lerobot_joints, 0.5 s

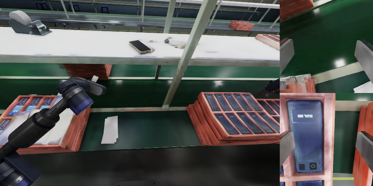R joints 145 -40 -54 -48 2 109 -43, 607 -828 282, 21 0 -98, 1 -100 0, 66. L joints 45 79 -53 -91 -1 90 -28, 686 249 288, 73 -1 -69, -26 -93 -26, 64. Camera 203 37 754, 67 -8 -74, -6 -100 5
{"right_j1.pos": 145.4, "right_j2.pos": -40.2, "right_j3.pos": -53.9, "right_j4.pos": -48.2, "right_j5.pos": 2.3, "right_j6.pos": 108.9, "right_j7.pos": -42.5, "right_grip.pos": 74, "left_j1.pos": 44.9, "left_j2.pos": 79.1, "left_j3.pos": -52.8, "left_j4.pos": -91.1, "left_j5.pos": -0.6, "left_j6.pos": 89.7, "left_j7.pos": -28.5, "left_grip.pos": 71}

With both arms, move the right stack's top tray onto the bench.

{"right_j1.pos": 145.4, "right_j2.pos": -40.2, "right_j3.pos": -53.9, "right_j4.pos": -48.2, "right_j5.pos": 2.3, "right_j6.pos": 108.9, "right_j7.pos": -42.5, "right_grip.pos": 74, "left_j1.pos": 43.6, "left_j2.pos": 89.4, "left_j3.pos": -26.0, "left_j4.pos": -76.3, "left_j5.pos": 27.6, "left_j6.pos": 66.7, "left_j7.pos": -33.1, "left_grip.pos": 72}
